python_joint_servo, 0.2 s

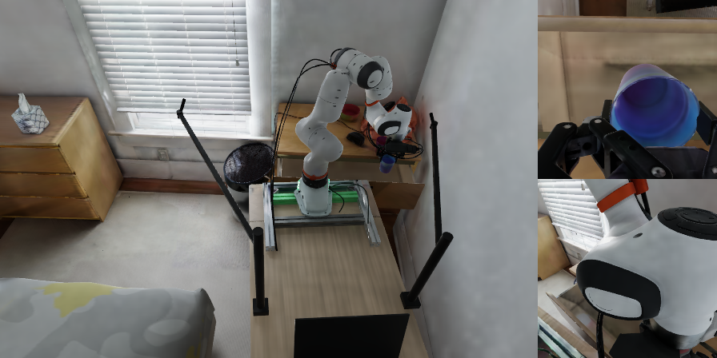R joints -60 15 -4 -145 11 162 -69, 192 -424 33, 3 -2 -100, 12 99 -2, 75. Camera -1206 252 1310, 71 -2 -71, -3 -100 0
arm.servo_j([-1.046, 0.255, -0.078, -2.537, 0.191, 2.819, -1.199])
arm.gripper.move(0.075)

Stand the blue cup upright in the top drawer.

arm.servo_j([-1.112, 0.381, -0.003, -2.498, 0.273, 2.903, -1.285])
arm.gripper.move(0.035)
